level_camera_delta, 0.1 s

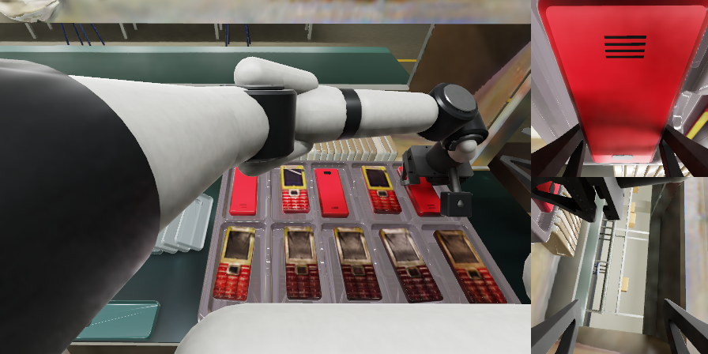R 469 310 377, -69 4 72, -12 -99 -7, 66. L 329 415 391, 1 95 31, -100 0 1, 55. Base. Camera 500, 0 72 70, 100 0 0

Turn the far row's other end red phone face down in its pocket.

R500500500500500500501 L501506500500500500513 B500500500
